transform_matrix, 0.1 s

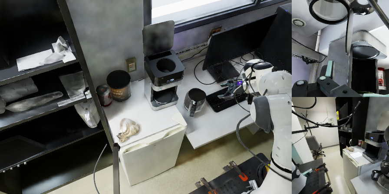R 594 -234 216, 56 44 -70, -67 74 -8, 84. Camera 78 532 1267, 53 -26 -81, -44 -90 0
matrix: -0.484 -0.671 0.562 0.594 -0.515 0.738 0.437 -0.234 -0.708 -0.078 -0.702 0.216; gripper: 0.084

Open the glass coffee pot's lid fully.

matrix: -0.481 -0.673 0.562 0.595 -0.520 0.735 0.435 -0.236 -0.706 -0.083 -0.703 0.214; gripper: 0.083
